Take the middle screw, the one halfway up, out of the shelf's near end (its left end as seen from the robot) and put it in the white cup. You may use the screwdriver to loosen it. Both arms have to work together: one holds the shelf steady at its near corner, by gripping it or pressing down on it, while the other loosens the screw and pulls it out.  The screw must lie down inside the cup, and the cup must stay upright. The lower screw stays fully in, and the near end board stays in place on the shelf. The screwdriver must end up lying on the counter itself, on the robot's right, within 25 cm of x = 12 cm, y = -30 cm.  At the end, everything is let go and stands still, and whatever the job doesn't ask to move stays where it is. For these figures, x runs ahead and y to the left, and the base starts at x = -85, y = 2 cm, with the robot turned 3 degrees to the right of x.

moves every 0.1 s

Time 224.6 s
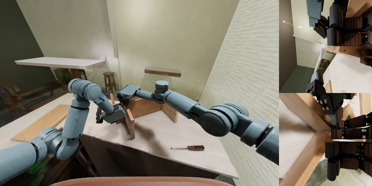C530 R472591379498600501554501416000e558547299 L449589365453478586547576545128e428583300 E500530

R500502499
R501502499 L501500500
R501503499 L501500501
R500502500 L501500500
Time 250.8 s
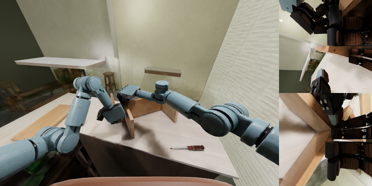C530 R472591379498600500554501416000e558547299 L450598369458503591556580523085e429578303 E500530

R501503499
R501502499
R500502500
R500503500
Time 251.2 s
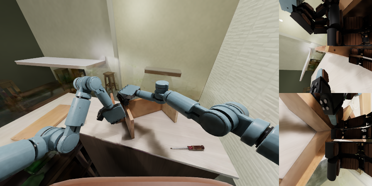C530 R472591379498600500554501416000e558547299 L450598369458503591556580523085e429578303 E500530

R501503500
R501502500
R501502499
R501502499 L499500500501500499500
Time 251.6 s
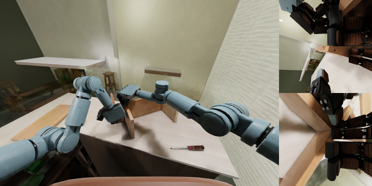C530 R472591379498600501553501416000e558547299 L450598369458503591556579523085e429578303 E500530

R500503500 L498500500502500497500
R500503500 L499501500
R501502499 L498502499501500498500
R501502500 L498501499502500497500
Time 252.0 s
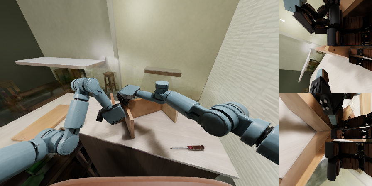C530 R472591379498600500554501416000e558547299 L450598368458503591559577525084e428580302 E500530

R500502500 L500500500500500500500
R500503499 L500500500500500500500
R501503499
R501502500
